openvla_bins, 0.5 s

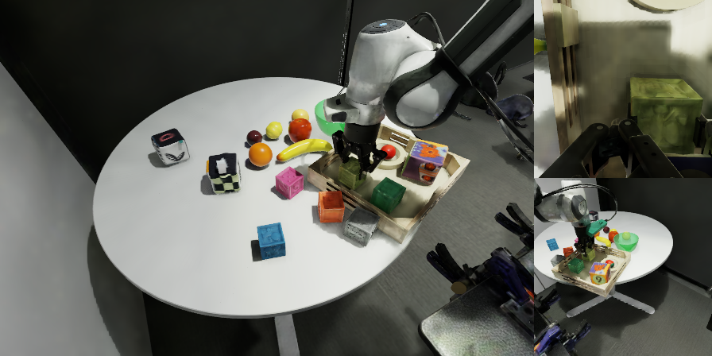R 223 -19 707, 9 70 71, 66 49 -57, 48. Camera 554, -8 -70 -71

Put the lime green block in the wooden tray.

128 128 128 128 128 128 23
